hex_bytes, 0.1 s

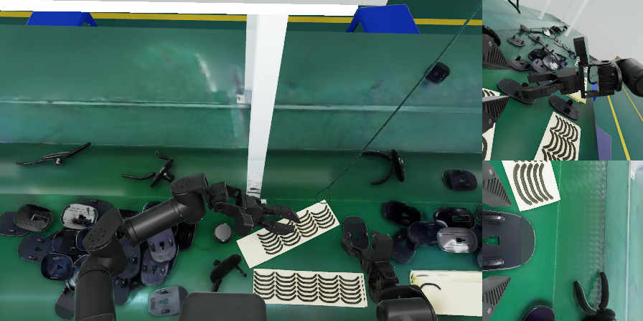R 417 1194 327, -4 64 77, 100 0 5, 90. L 173 1059 319, 92 37 -13, -38 77 -52, 35. Camera 1223, 1 89 45, 100 -1 0

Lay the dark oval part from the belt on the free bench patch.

8387FE73F8027F980B21B800800800800800800AD7
